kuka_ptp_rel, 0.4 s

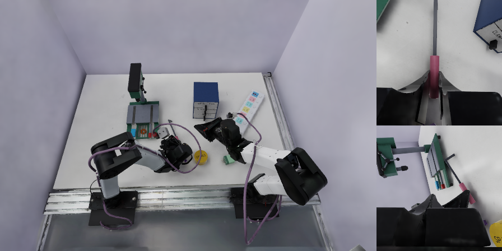R joints 33 73 22 29 -2 84, 288 -70 145, 77 53 -36, -24 -29 -93, 0. L joints -64 106 38 18 -54 -77, 267 28 26, 90 2 -45, 26 -83 50, 15. Camera -184 -2 954, 51 -2 -86, -3 -100 1

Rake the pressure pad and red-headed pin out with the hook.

R: PTP_REL {A1 2.42, A2 1.69, A3 1.07, A4 -0.53, A5 1.95, A6 -6.65}
R: GRIP(15.0)
L: PTP_REL {A1 -0.04, A2 0.12, A3 0.01, A4 0.02, A5 -0.07, A6 -0.12}
L: GRIP(25.3)
